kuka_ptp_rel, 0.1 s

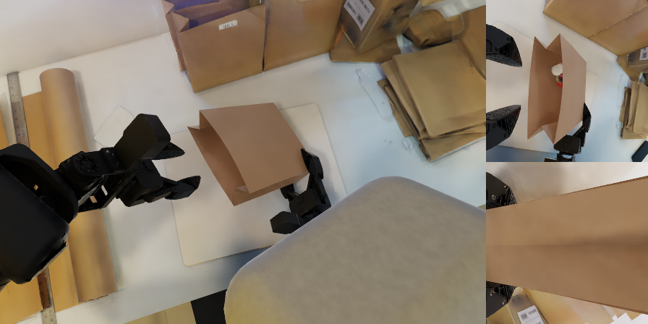R joints 23 -22 39 -110 28 31 -37, 353 -141 57, 95 -9 -29, 17 -66 73, 69. L joints -44 66 -38 -140 61 70 -23, 350 107 267, 17 -57 -80, -96 -28 0, 54. Camera 155 58 909, 26 -8 -96, -30 -95 0

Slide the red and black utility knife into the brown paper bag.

R: PTP_REL {A1 0.52, A2 -0.49, A3 -0.70, A4 -0.44, A5 -1.43, A6 -1.49, A7 0.48}
R: GRIP(27.2)
L: PTP_REL {A1 -0.14, A2 0.81, A3 0.61, A4 -0.20, A5 0.58, A6 -0.15, A7 -0.50}
L: GRIP(54.4)
